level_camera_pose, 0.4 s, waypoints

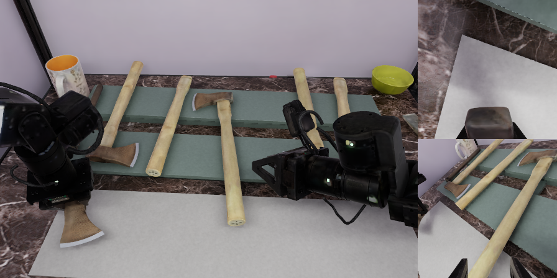R 99 417 360, -68 43 59, 73 36 58, 43. L -262 503 340, -6 99 13, 95 1 30, 35. Camera 562, -1 70 71, 100 1 0
R525604340432543559573536558043 L434626335494599513595501530035

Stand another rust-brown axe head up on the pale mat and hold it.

R517591328418505557555533576043 L456606346520588543587464534000
